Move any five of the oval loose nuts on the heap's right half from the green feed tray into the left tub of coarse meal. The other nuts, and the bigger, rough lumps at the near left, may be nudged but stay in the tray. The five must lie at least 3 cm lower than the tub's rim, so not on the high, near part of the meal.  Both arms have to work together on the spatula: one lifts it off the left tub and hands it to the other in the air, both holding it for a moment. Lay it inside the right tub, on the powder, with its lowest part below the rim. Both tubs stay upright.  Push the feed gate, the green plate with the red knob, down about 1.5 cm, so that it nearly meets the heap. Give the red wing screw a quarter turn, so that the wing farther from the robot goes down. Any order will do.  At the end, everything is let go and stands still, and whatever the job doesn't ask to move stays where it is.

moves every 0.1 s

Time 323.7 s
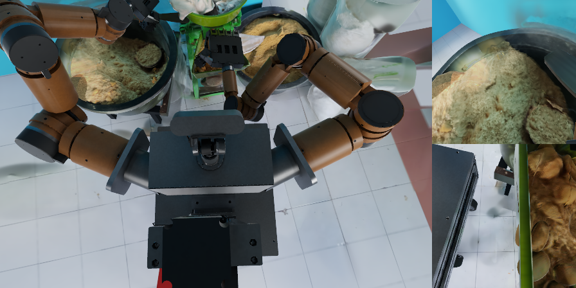C575 R486740410453588508453482414027e560682375 L419730449453588502486491599024e377630358

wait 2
R500501500
R500502499499500500500
R501501498
R501500498
R501500498499501501500
hold
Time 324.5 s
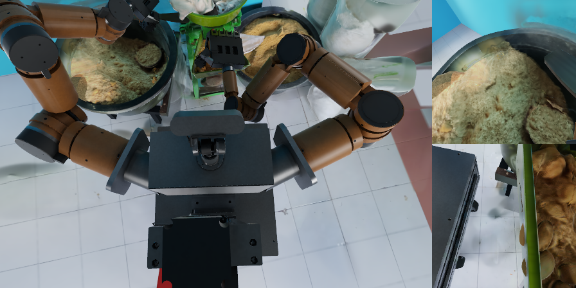C575 R486740409452588507452481414027e560682375 L419730449453588502486491599024e377630358

R500500499
R500500498
R501500498
R501500498
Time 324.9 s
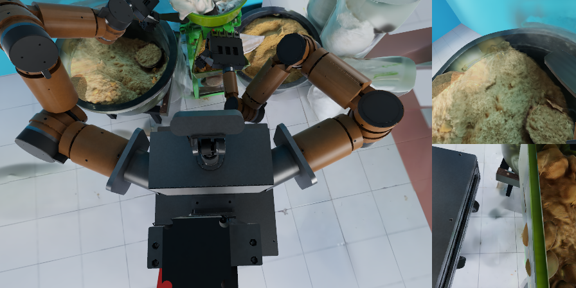C575 R486740408452587507452480414027e560682375 L419730449453588502486491599024e377630358

R501500498499500500500
R501500498
R501499499
R501499499
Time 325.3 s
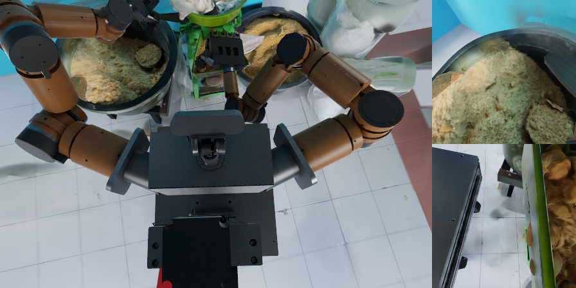C575 R487740407452587506452480414028e560681375 L419730449453588502486491599024e377630358

hold
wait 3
R500500500
R500499499
R501498498
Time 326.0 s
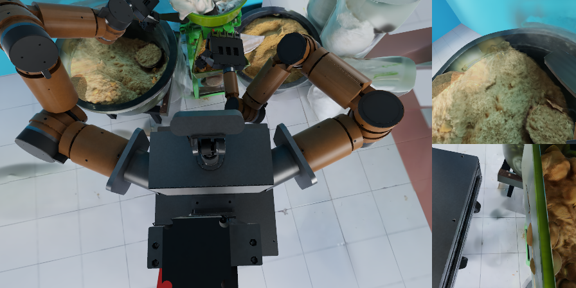C575 R487739407452587506452480415027e560681375 L419730449453588502486491599024e377630358

R501499498
R501499498
R501499498
R501499498
